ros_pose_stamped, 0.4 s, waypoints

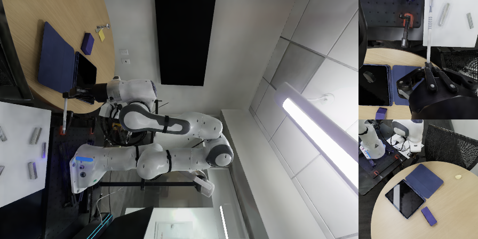R 277 157 75, -9 0 -100, -1 100 0, 8. Camera 147 731 499, 7 -100 3, 1 3 100
pose: {position: {x: 0.2768, y: 0.1565, z: 0.0750}, orientation: {x: 0.004, y: -0.999, z: 0.002, w: 0.047}}
gripper: {position: 0.0080}

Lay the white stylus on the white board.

pose: {position: {x: 0.1781, y: 0.2311, z: 0.0617}, orientation: {x: -0.005, y: -0.999, z: 0.001, w: 0.047}}
gripper: {position: 0.0005}
